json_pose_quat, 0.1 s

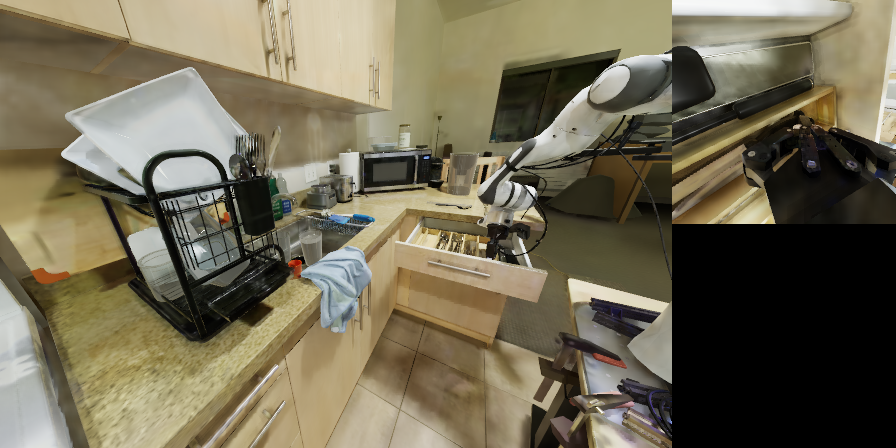R 363 -275 -117, -3 56 -82, 9 82 56, 0. Camera 327 672 382, 63 -69 -36, -75 -66 -5
{"arm": {"position": [0.363, -0.275, -0.117], "rotation": [0.026, -0.041, -0.954, -0.295], "gripper": 0.000}}

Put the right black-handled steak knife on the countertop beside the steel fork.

{"arm": {"position": [0.358, -0.279, -0.102], "rotation": [0.028, -0.164, -0.955, -0.244]}}
